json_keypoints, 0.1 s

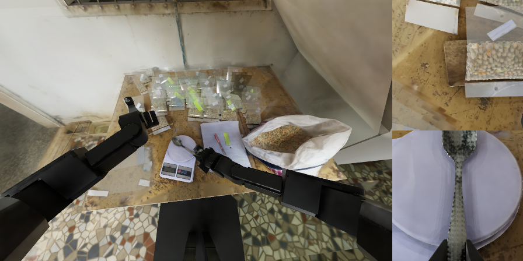R 424 22 50, 49 64 -60, 82 -56 8, 13. L 537 274 155, 49 22 -85, 42 -91 0, 99. Base. Camera 216 22 642, 51 0 -86, 1 -100 0
{"right": {"points": [365.1, -53.9, 122.1, 410.1, 31.7, 49.1, 437.2, 13.2, 51.7]}, "left": {"points": [478.9, 247.1, 256.3, 562.5, 219.7, 155.1, 512.0, 327.9, 154.6]}, "base": [0.0, 0.0, 0.000]}

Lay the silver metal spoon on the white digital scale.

{"right": {"points": [365.7, -52.8, 119.5, 416.2, 29.1, 47.1, 432.7, 17.9, 48.6]}, "left": {"points": [478.9, 247.1, 256.3, 562.7, 219.4, 155.2, 511.9, 328.2, 154.7]}, "base": [-0.1, 0.0, -0.001]}
